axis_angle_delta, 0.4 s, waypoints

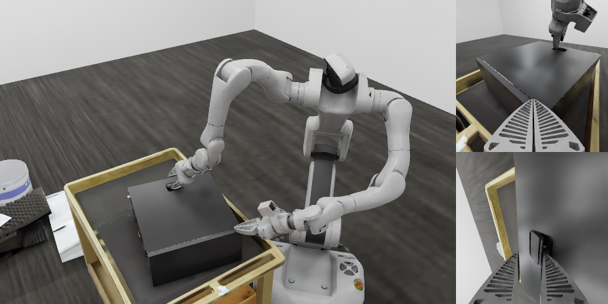R 186 -664 216, -33 -61 -72, 63 43 -65, 45. L 394 -322 197, -17 -85 -50, -98 19 0, 0. Base. Head -53 44. Camera 1518 -111 1347, -81 -18 -56, -22 98 0

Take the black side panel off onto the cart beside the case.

right position: -0.4 -0.1 0.0; rotation: -0.46 0.88 -0.14 1.5; gripper: 4.5
left position: 0.1 0.1 -0.3; rotation: 0.82 0.11 0.56 0.3
base: 0.0 0.0 0.0
